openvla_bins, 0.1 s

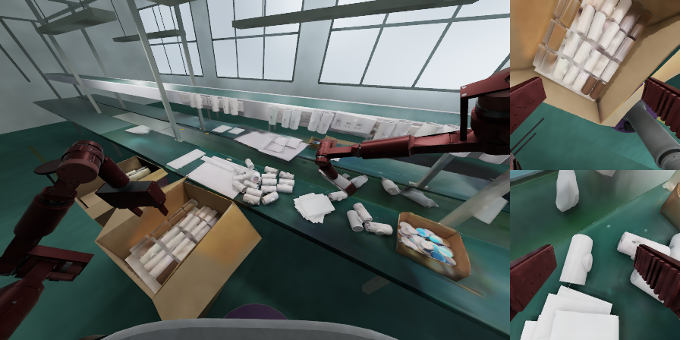R 459 95 740, 67 43 61, 37 52 -77, 71. L -399 165 554, 3 71 70, 100 -3 0, 92. Base. Camera 648, 0 -79 -61

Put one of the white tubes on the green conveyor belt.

128 129 139 130 136 134 194 128 128 128 128 128 128 255 128 128 128
